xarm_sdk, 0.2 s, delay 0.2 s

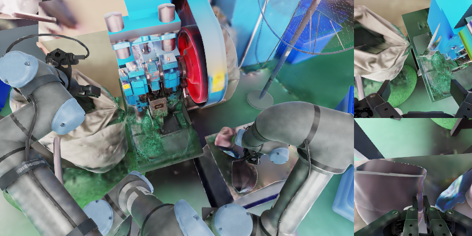R 350 -401 -58, -12 39 -91, 96 29 0, 10. L 370 288 463, 48 -2 -88, 0 -100 3, 88. Camera -96 -47 1053, 54 1 -84, 2 -100 0
right.set_servo_cartesian([349.9, -400.7, -57.7, -179.9, -24.0, 106.8])
right.set_gripper_position(94)
left.set_servo_cartesian([370.5, 288.4, 463.1, 178.3, -28.6, 1.1])
left.set_gripper_position(849)

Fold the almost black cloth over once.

right.set_servo_cartesian([347.5, -379.6, -66.6, -179.8, -42.4, 106.6])
right.set_gripper_position(0)
